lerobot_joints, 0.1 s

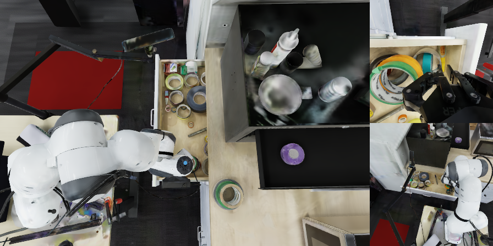R joints 21 37 -9 -136 24 156 -100, 389 65 -68, -27 1 -96, -96 1 27, 14. Camera 481 37 1091, 0 22 -97, 100 -1 0
{"j1.pos": 21.4, "j2.pos": 36.7, "j3.pos": -9.0, "j4.pos": -135.6, "j5.pos": 23.9, "j6.pos": 156.1, "j7.pos": -99.8, "grip.pos": 17}

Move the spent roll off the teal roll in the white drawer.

{"j1.pos": 20.8, "j2.pos": 38.3, "j3.pos": -8.3, "j4.pos": -135.0, "j5.pos": 24.4, "j6.pos": 157.2, "j7.pos": -100.1, "grip.pos": 17}
